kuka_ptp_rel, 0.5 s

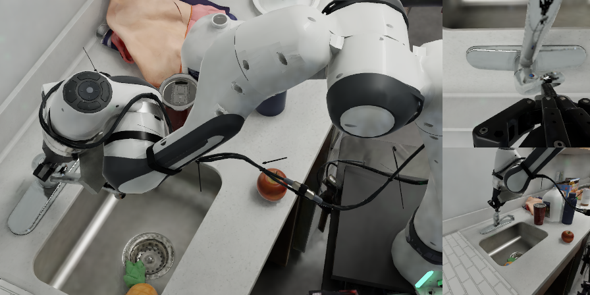R joints 3 26 1 -103 -19 152 34, 746 36 148, 41 -11 -91, 26 96 0, 0. Camera 289 636 1252, 11 -53 -84, -98 -20 -1

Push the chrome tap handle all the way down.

PTP_REL {A1 0.12, A2 -0.01, A3 -0.14, A4 -0.29, A5 -0.07, A6 0.29, A7 0.12}
GRIP(0.0)
